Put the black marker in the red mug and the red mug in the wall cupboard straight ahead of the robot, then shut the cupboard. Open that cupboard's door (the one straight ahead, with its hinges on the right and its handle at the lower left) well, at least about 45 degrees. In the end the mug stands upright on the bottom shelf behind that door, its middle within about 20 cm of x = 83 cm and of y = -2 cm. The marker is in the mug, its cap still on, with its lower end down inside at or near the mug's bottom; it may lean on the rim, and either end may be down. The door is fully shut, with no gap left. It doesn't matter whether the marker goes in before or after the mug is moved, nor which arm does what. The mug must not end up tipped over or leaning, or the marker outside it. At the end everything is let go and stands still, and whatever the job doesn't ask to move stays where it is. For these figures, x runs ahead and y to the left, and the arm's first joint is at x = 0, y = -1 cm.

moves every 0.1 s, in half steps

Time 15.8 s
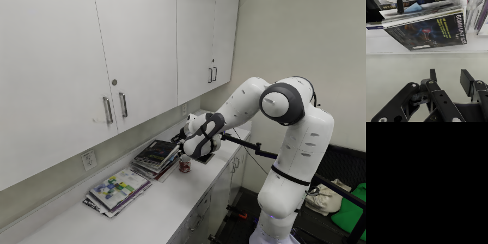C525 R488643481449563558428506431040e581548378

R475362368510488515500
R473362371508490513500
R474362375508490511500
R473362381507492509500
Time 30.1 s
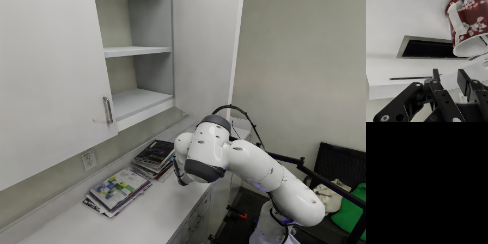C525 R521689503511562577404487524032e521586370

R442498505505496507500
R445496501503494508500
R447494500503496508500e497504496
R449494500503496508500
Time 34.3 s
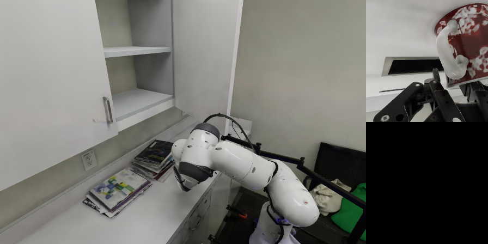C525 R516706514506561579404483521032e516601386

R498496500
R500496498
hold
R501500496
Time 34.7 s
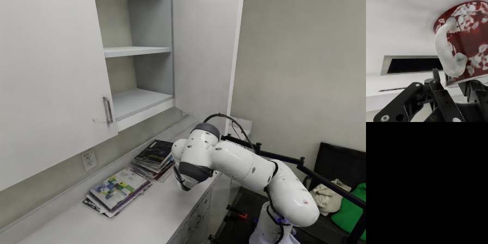C525 R515706515506561579404483521032e516601386

R501500496
R501500496
R501500496
R501500496
R503500495
R503502495
R504502497
R504502497
hold
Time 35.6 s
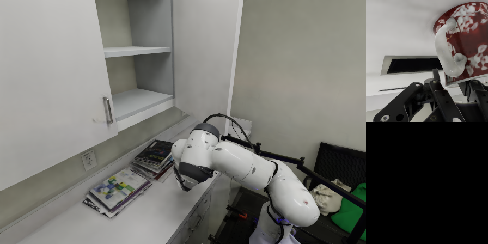C525 R515706514506561579404483521032e516601386

hold
hold
hold
hold
R498500500500500500468
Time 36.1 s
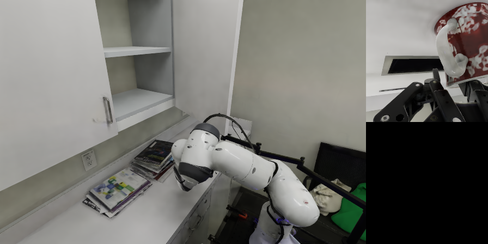C525 R516706514507561579404483521032e516601386

R500500500500500500468
R500498500500500500470
R500498500500500500480
R500502500500500500490
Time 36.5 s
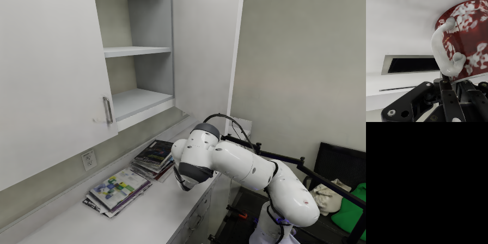C525 R516705515507561579404483521010e516601385

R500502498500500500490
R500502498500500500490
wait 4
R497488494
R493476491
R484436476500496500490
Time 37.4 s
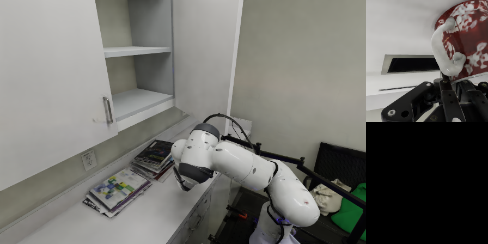C525 R515705514507561579404484521009e516600383

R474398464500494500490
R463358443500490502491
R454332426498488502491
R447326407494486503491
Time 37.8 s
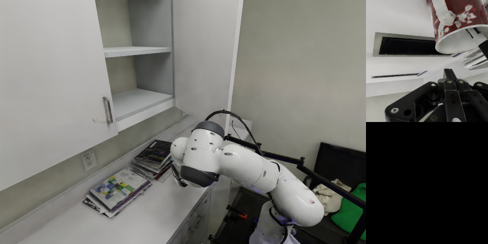C525 R508686509503558582403483516000e519592370

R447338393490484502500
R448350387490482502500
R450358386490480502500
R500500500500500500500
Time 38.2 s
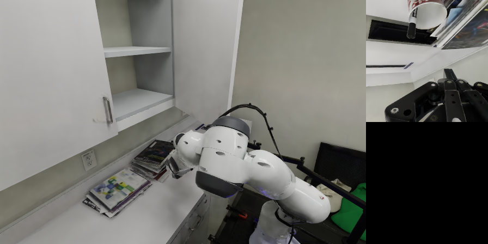C525 R497662494496559581402482508000e528579350

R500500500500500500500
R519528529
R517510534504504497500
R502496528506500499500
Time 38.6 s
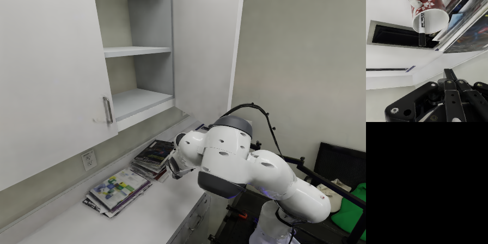C525 R500665493497561579402483510000e529579349

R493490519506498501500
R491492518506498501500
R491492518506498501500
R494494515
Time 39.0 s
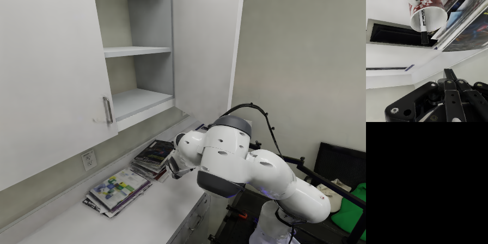C525 R499664494497560580402482509000e529579350

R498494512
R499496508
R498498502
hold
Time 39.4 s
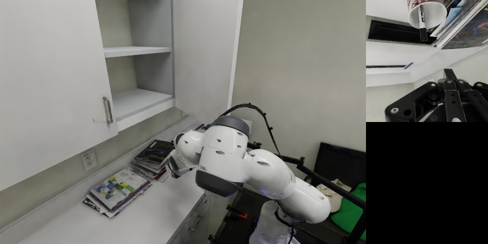C525 R499664496496559581402482509000e528579351

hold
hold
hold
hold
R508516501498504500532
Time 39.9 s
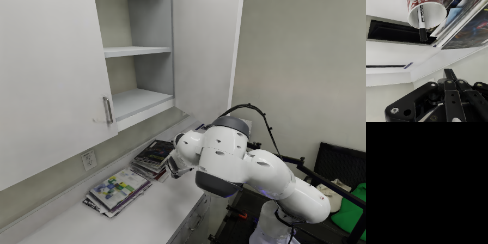C525 R498664496496559581402482509001e527580351

R515532506498506500532
R530574513494514499530
R546608525492522499520
R549618531492524501511
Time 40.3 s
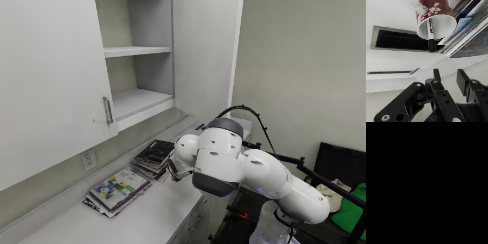C525 R503674496501562579402483514031e525583354

R546616535492526501500
R533588529494520501500
R520562523496516503500
R506534513498510502500
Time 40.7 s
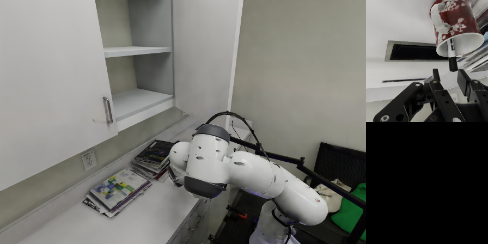C525 R509687500509563577404485523032e519591360

R497516505497506505500
R494508501497504505500
R494504499497504505500
R496504499497504505500
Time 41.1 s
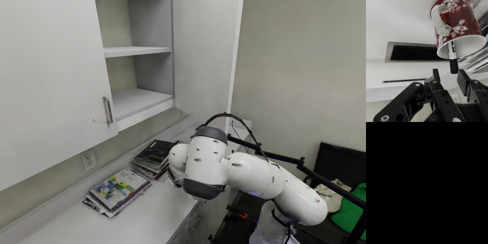C525 R509688501509563577404485523032e518592361

R496504499497504505500
R498504498497504505500
hold
hold
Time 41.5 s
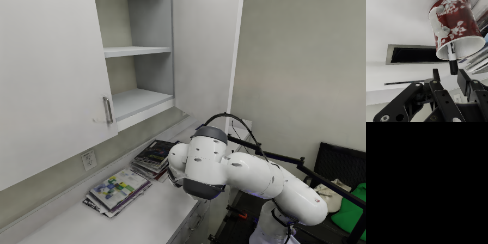C525 R508689501509564576405483525032e518593361

hold
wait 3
R501512508
R503528518
R506556536502500498500
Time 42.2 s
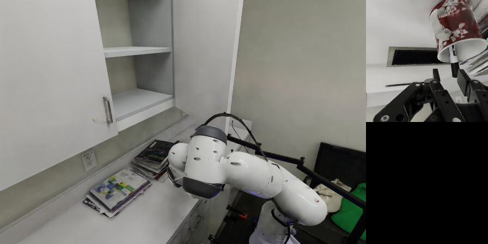C525 R509691501510565575405483527032e518593363

R508576551e473556571
R507578560508500497500
R510574561510500496500
R506556550509498494500
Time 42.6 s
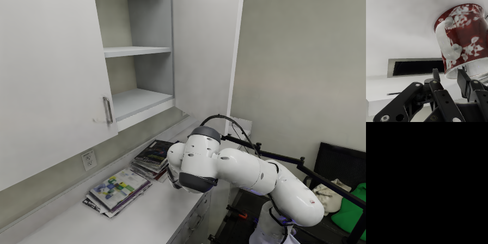C525 R511702507511566574406483529032e515599373

R502540538509496494500
R498522523510496496500
R494508513510496496500
R495502509508496499500
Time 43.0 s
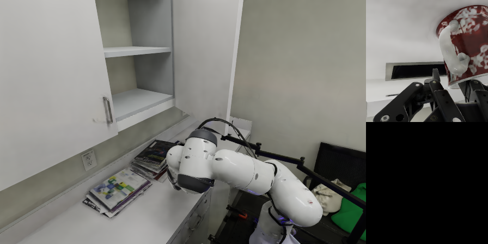C525 R511706511511565575406484529032e514603377

R497500507508496499500
R499498504508496497500
R501498504506498497500
R503500504506498497500
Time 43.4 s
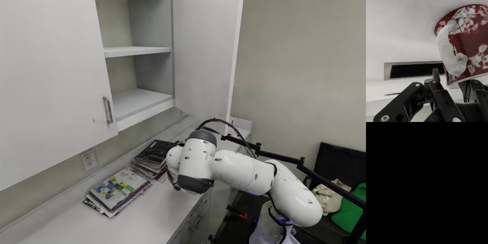C525 R510706511511564576406483528032e514604377

R500500502504498497500
hold
hold
hold
